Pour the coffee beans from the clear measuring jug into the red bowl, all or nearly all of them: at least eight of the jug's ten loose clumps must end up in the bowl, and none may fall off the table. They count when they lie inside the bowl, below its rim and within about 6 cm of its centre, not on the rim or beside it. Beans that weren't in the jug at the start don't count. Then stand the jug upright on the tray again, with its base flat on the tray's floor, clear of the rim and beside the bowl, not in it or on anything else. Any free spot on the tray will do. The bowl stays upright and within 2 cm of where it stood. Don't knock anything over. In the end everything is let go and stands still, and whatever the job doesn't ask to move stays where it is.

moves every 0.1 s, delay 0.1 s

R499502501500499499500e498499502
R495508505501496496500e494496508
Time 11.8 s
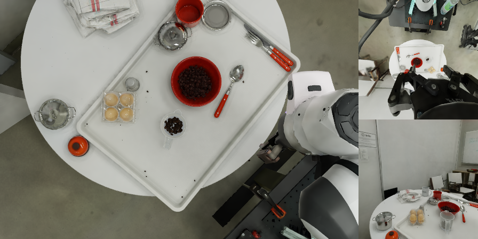C588 R550711250494600498434494425085e635649164

R490517511503492492500e486493518
R483528519505486487500e475489529
R474539526507480483500e463486540
R464549531508474479500e449486549
R454558533509468476500e436488555
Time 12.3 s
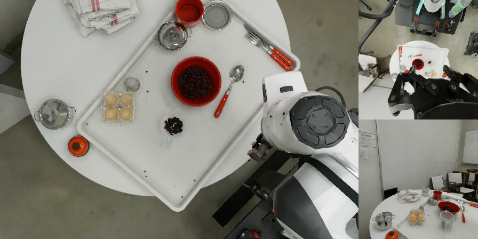C588 R545722253508600503447507416085e627647172

R444566532509463473500e423493558
R435574528509458472500e412501557
R427581521509454471500e404510554
R422589512508450471500e399520548
R419596501506448472500e398530540
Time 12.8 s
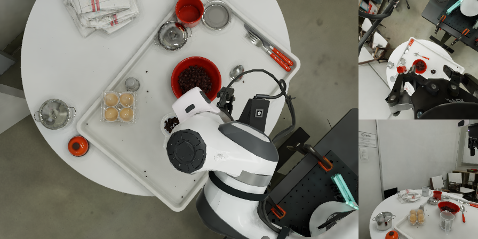C588 R525750259535590527502528404085e601648188

R419601490504447473500e398540530
R423604480503447474500e402548519
R429604472502448475500e408554510
R438602466501451476500e417557502
R447597462500455479500e428558497
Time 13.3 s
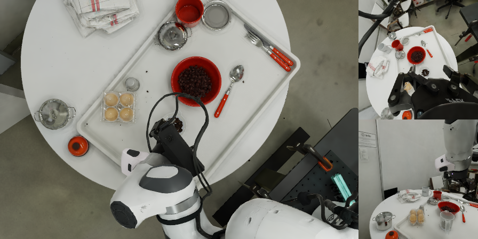C588 R501789248535576555569518430085e569661196

R456588461499460482500e440555493
R465575464498466485500e452548492
R472558472498473488500e465539493
R478538483499481492500e477527496
R482519494499488496500e488516499
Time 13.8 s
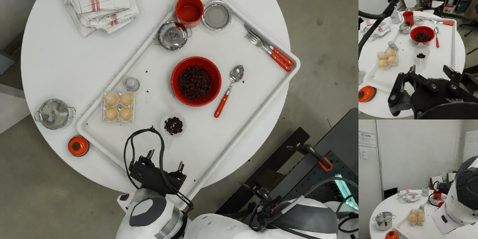C588 R492818233525570566593501464085e551677193

R485506501499493499500
R488499504499496500500
R489497504
R491498504
R492498503
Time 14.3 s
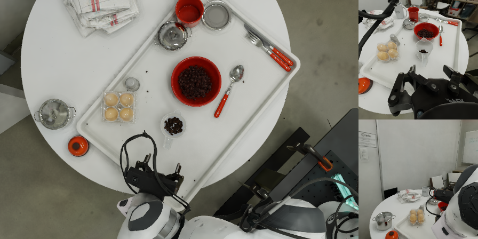C588 R490820232524570567595499468085e549680192

R494499503
R496500502
R498501501
R500501500
hold
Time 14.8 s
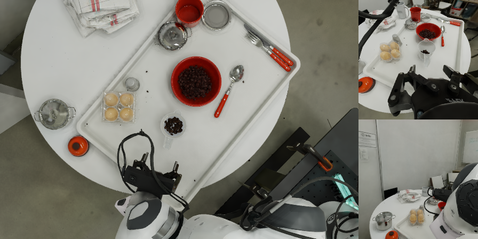C588 R488819233522571567595499469085e549680193

hold
hold
R504508506500501500468
R507514513500501500468
R507514514500501501470
R507516516500501501481
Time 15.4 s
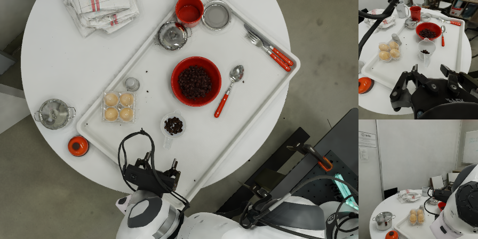C588 R489821234523571567595498469066e548681194

R506515516501502501491
R505513514
R504512513
R501508509
R500507508501501502500
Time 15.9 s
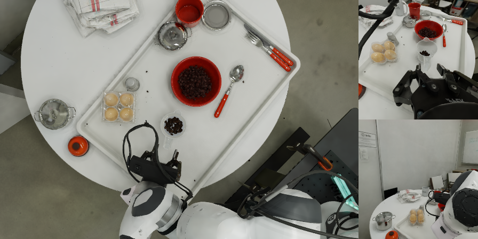C588 R492827239524571566595497469052e547683196

R500506508501501503500
R500506509501501503500
R501507510502502502500
R502507509502502502500
R501505507502502502500
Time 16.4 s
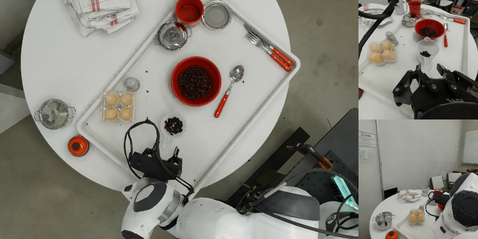C588 R492829241523571566595497469052e546685197

R500503505502502502500
R499501504
R499500503
R499500503
R499500503
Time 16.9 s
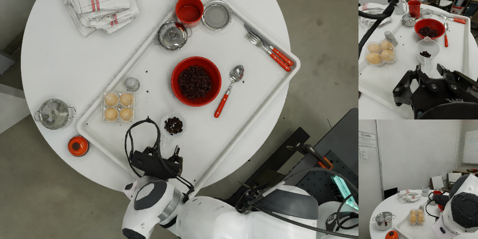C588 R493830242523571566595498469052e546686198

R499500503
R499500502
hold
hold
hold
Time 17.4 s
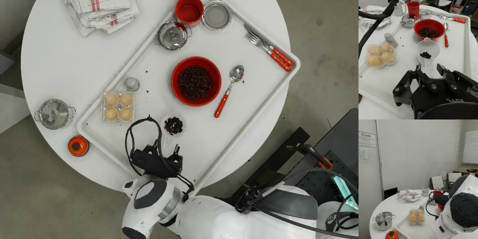C588 R492830243523571567595500467052e546686198

hold
hold
hold
hold
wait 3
R500500500499500500460
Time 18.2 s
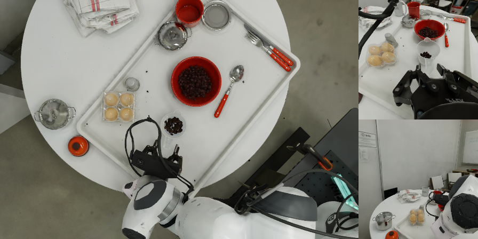C588 R492830243523571567595500468052e546686197

R500500500499500500460
R500500500499500500460
R501500500500500500460
R501500500500500500471
R501500500500500500475
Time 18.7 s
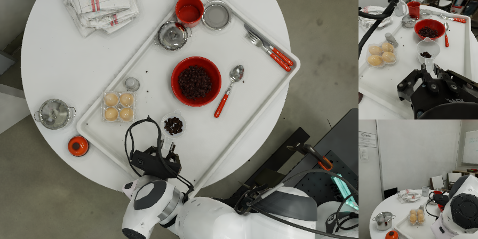C588 R492830243523571567595500468025e546685198

R501500500500500500475
R501500500500500500475
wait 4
R501481501494500502490
R502463501488500504490
R505447504481499506490
R510434505476500506490
R514445502481500504490
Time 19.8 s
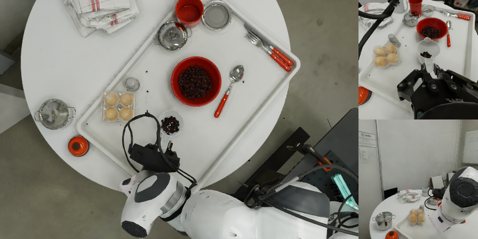C588 R490822245518580557595501468025e551679201

R515462497488500502490
R514481489494500500490
R511494482495500498490
R508499483496500498490
R506497487497500498490
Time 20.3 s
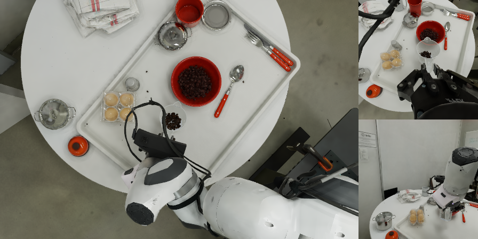C588 R492814246516585550595501468025e560670204

R504495493
R503494497
R502494500
R502496501
R501498501
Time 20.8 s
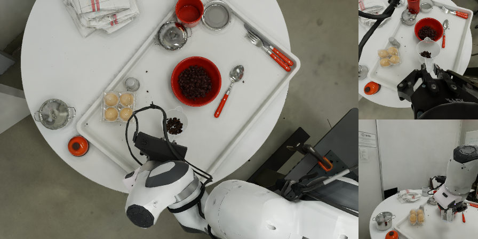C588 R493813244516586548595500468025e561669204

hold
hold
hold
hold
hold
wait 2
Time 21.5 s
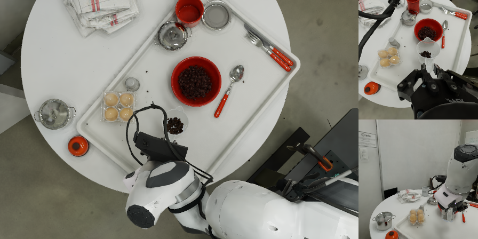C588 R494812244517586548595499468025e562668204

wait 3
R498496507495503502490
R497491514490507504490
R497484523484510507490
R496478530480511510490
R496477533479511512490
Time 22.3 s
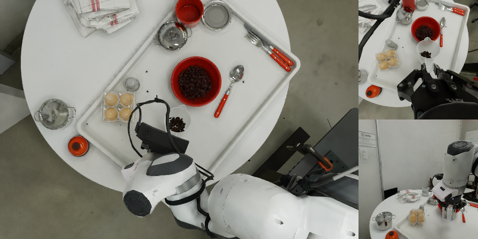C588 R494810248519591536591497459025e565667207

R497478532479511514490
R498481529479511515490
R499484527479510515490
R500486527479509516490
R500487528480509516490
